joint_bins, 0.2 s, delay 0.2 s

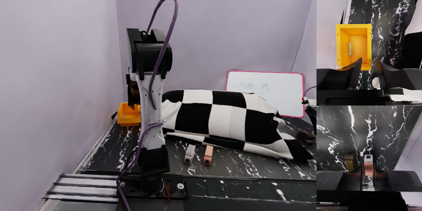R joints -22 101 67 -46 -4 -19, 296 -429 48, 18 -1 -98, -4 -100 0, 25. L joints 17 94 59 -8 5 6, 412 421 99, 73 14 -67, 18 -98 0, 45. Camera -330 279 406, 93 5 -37, 5 -100 1

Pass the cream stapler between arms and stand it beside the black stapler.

128 129 127 129 128 128 0 128 131 128 128 128 129 135
